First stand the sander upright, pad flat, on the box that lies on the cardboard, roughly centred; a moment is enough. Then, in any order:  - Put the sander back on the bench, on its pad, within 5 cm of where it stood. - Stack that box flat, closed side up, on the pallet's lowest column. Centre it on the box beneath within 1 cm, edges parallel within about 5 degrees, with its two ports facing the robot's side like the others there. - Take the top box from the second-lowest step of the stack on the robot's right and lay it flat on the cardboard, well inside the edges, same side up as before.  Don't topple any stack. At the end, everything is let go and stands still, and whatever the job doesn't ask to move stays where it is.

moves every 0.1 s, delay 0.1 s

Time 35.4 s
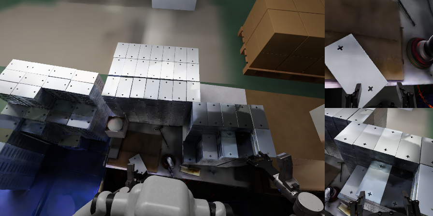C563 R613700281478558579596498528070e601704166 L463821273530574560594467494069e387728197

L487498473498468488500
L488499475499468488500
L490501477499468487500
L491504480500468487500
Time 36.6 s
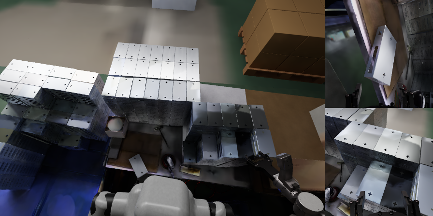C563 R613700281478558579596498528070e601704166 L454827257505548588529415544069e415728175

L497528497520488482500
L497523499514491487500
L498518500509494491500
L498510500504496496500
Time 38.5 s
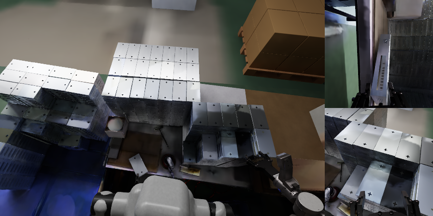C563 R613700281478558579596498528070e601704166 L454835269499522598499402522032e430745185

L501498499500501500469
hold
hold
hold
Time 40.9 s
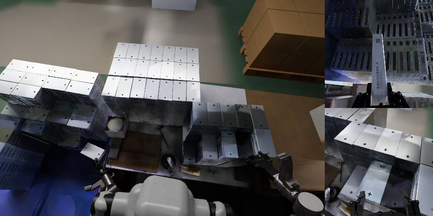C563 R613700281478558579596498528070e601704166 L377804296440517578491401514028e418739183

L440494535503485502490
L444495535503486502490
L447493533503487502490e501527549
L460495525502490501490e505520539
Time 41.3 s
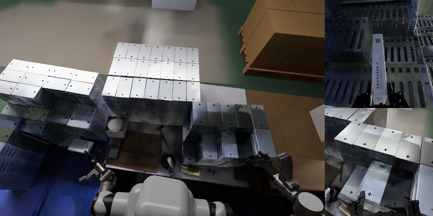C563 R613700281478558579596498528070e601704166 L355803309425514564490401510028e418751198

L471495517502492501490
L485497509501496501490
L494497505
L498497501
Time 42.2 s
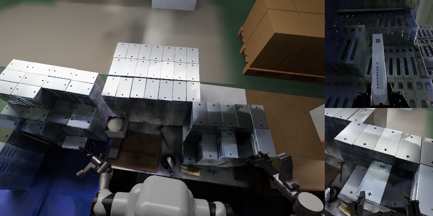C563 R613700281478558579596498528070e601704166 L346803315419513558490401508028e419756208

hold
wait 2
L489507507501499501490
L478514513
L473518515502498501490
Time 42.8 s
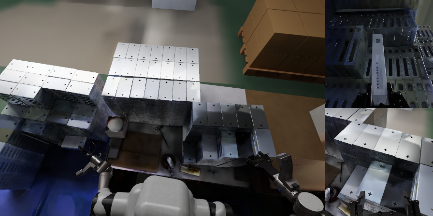C563 R613700281478558579596498528070e601704166 L343804317419511558491401507028e419756212

L473517515502498502490
L482516511
L489512508e503504521
L495511506e505503516
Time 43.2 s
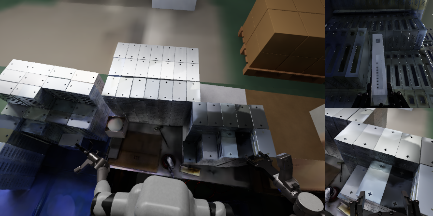C563 R613700281478558579596498528070e601704166 L335809323418508557493400505028e417758223

L497513505
L499509503500500499515
L500505501500500500515
L500503500500500500529
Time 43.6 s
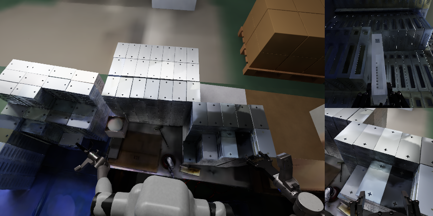C563 R613700281478558579596498528070e601704166 L334812325418508556493400504033e418759228

L501506499499500499519
L501505499499500499523
L501506499499500499514
L513504493500500499508
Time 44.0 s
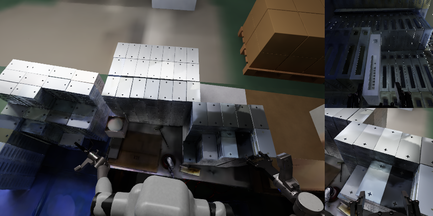C563 R613700281478558579596498528070e601704166 L333813325418508556493400504064e419759228

L525503485
L526496489
L519487498
L510489503
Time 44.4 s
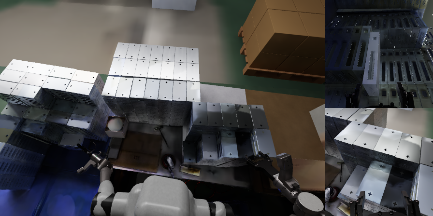C563 R613700281478558579596498528070e601704166 L340810322418508556493400504069e422759223

L505500500
L503506497
L503506498
L503506498
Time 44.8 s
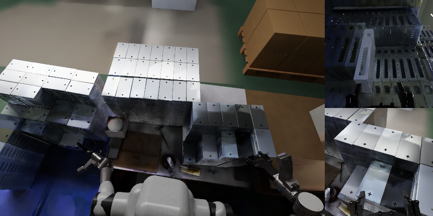C563 R613700281478558579596498528070e601704166 L341808322418507557494400504069e422759221

L501504498
L500503498
L500502499
hold
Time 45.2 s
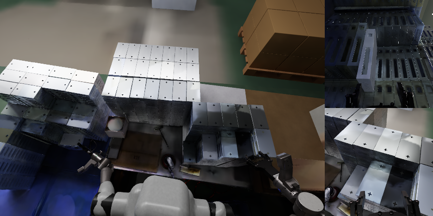C563 R613700281478558579596498528070e601704166 L342809322418508556493400504069e422759221

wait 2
L500499513
L499497526
L498493535
L497492535
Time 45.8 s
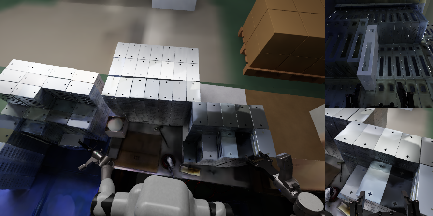C563 R613700281478558579596498528070e601704166 L342809328418509556492400505069e422760225

L491495522
L485496510
L481497502
L480497501
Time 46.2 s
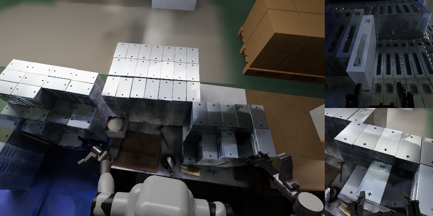C563 R613700281478558579596498528070e601704166 L340808335418509557492400505069e420760233

L480497501
L481497501
L494491497
L506484493
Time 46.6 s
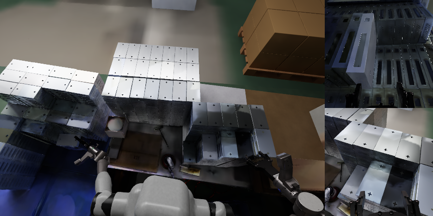C563 R613700281478558579596498528070e601704166 L333808335418509557492400505069e417759234

L512485492
L512488493
L507492496
L503496499
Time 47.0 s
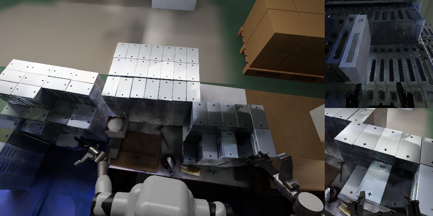C563 R613700281478558579596498528070e601704166 L336803332418509556492400504069e418759229

hold
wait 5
L494509501
L488518501
L485513501
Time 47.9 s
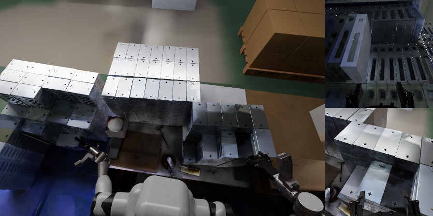C563 R613700281478558579596498528070e601704166 L336805332418509557493400504069e418759229

L486504501
L489497502
L491496501
L492495502
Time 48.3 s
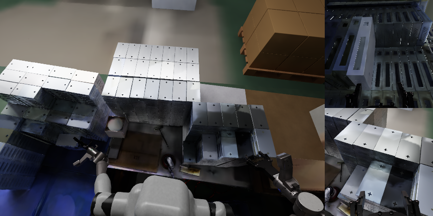C563 R613700281478558579596498528070e601704166 L332808333418509557492400505069e416758232

L490494501
L496492497
L502490493
L508485491
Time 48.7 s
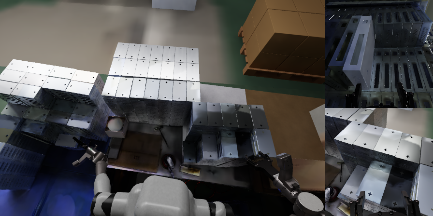C563 R613700281478558579596498528070e601704166 L331806333418509557492400505069e416758231

L513483491
L509488495
L503496499
hold
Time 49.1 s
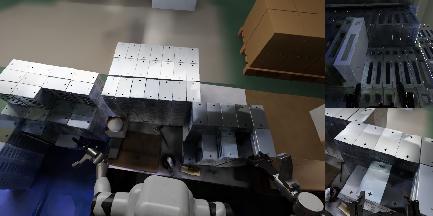C563 R613700281478558579596498528070e601704166 L335801330418508556493400504069e417758225

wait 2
L494502487
L489503473
L482506460
L480506457
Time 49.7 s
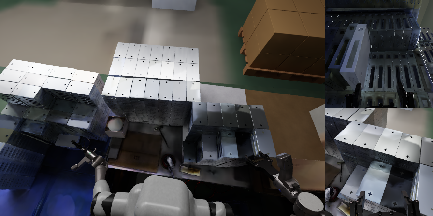C563 R613700281478558579596498528070e601704166 L333802325418509557492400504069e416758222

L479518470
L480529487
L485529502e499505530
L488520510e499504533
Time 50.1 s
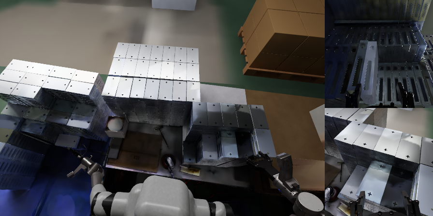C563 R613700281478558579596498528070e601704166 L325811314418509557493400505069e415757220

L494510511
L498503511
L500498510
L502498509
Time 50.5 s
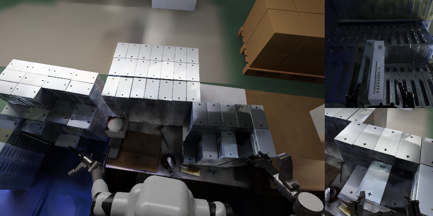C563 R613700281478558579596498528070e601704166 L323815318418509556492400505069e415758228

L503498508
L503498508
L502499505
L501499503
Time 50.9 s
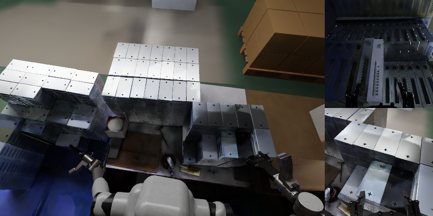C563 R613700281478558579596498528070e601704166 L324815320418509556493400505069e416758230

L512499497500498501500
L523498491500495501500
L527502504501489501474
L524502520501484502474
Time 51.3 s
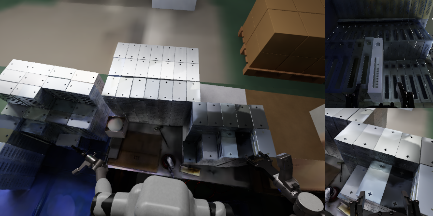C563 R613700281478558579596498528070e601704166 L329815318414508551494400505065e419759231

L517502536502486501483
L508503538502489501500
L501503521501494500500
L499501509
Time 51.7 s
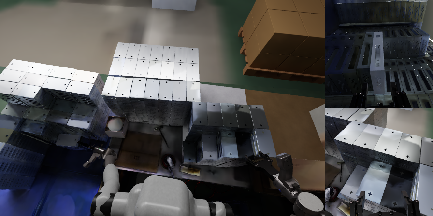C563 R613700281478558579596498528070e601704166 L335816329407504536496400502044e425758251

L497500499
L498499499
hold
hold
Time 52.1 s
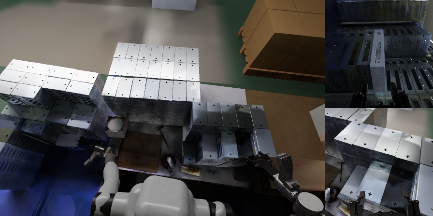C563 R613700281478558579596498528070e601704166 L335816330406505535495400502044e425757254

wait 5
L493500500
L486500500
L485499501
L489499502
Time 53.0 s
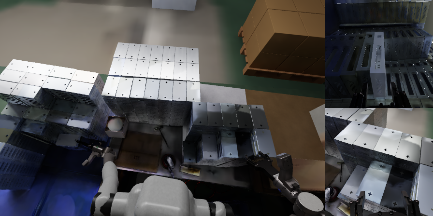C563 R613700281478558579596498528070e601704166 L332816329406505535495400502044e423756255

L495500501500500500490
L499499501500500500490
L499498501501500500493
hold
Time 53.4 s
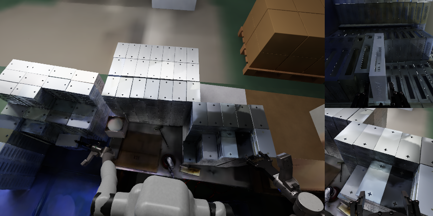C563 R613700281478558579596498528070e601704166 L330816330406505535495400502035e421755257

hold
hold
hold
L500499501500500500465
L500500500500500500465
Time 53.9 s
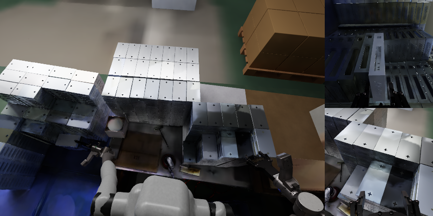C563 R613700281478558579596498528070e601704166 L330816330406505535495400502031e421755257

L500500500500500500472
L500500500500500500472
L499500501500500500472
L498500503
L498500504
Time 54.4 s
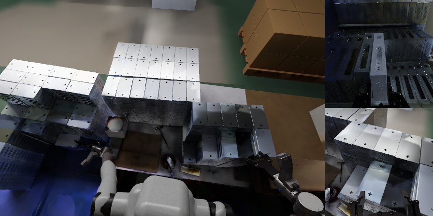C563 R613700281478558579596498528070e601704166 L329816330406505535495400502028e421755258

L497499504
L498500503
L498500502
L499501501500500500514
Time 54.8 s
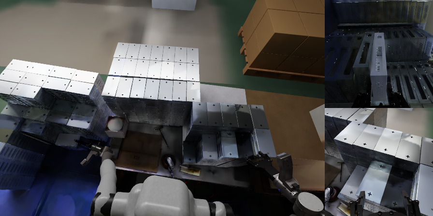C563 R613700281478558579596498528070e601704166 L329816331406505535495400502028e420753260

L499501500500499500506
L499500500500499500515
L499500501500500500509
L508498497500500500533
